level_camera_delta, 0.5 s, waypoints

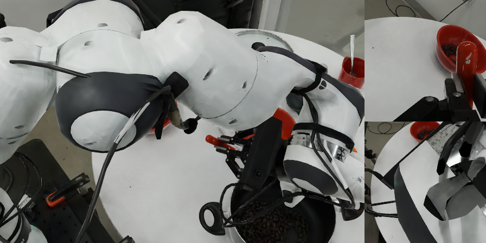R 87 833 547, -70 47 53, 34 -43 84, 15. Camera 1072, 0 81 59, 100 0 0

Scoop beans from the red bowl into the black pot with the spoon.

R417544527488465460485
